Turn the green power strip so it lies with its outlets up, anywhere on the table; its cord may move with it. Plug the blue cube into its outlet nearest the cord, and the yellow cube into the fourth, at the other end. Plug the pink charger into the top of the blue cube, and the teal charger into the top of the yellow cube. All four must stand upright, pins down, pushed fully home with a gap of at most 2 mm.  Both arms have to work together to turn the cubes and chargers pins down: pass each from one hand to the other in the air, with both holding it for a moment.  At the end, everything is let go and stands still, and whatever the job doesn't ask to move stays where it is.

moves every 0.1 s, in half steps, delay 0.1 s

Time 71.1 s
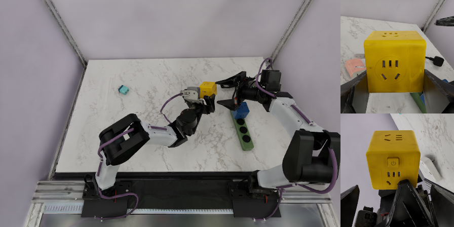C560 R550662372426542552515586452085 L539665374538489592584462461058

R472518532
R482520531
R486518529502506498500
R488514527502506498500
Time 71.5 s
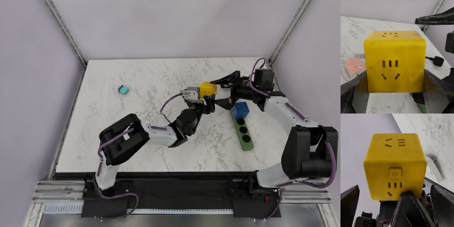C560 R546663374424541551515586452085 L539665374538489592584462461058

R489516525
R487520523
R493520520
R493520518
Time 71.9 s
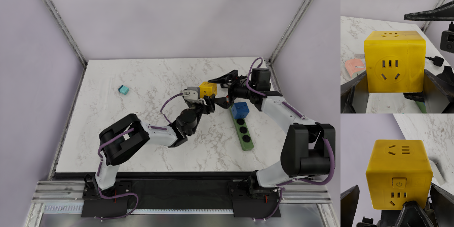C560 R543664376425541552514587453085 L539665374538489592584462461058

R491520518498502496500
R493520516
R495520514
R499512514
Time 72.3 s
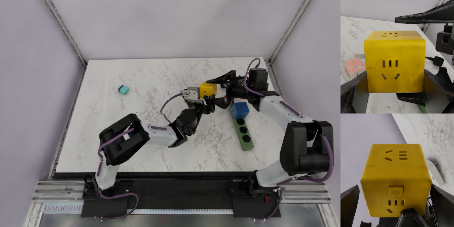C560 R542665376424541551515586452085 L539665374538489592584462461058

R501508514
R501508514
R501508514
R501506512
